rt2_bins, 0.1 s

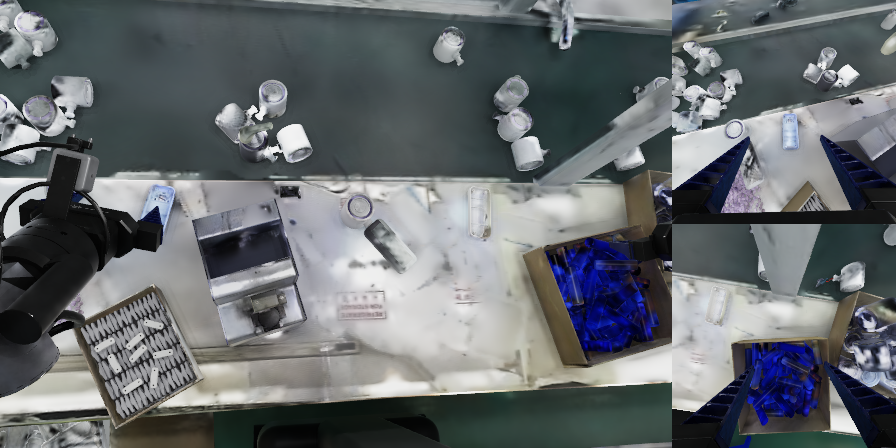R 321 -409 150, 33 6 -94, 21 -98 1, 101. L 379 411 152, 68 -15 -72, -21 -98 0, 103. Camera 144 212 824, 28 -16 -95, -5 -99 15

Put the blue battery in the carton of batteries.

0 128 128 127 128 128 128 2 128 128 128 128 128 128 1
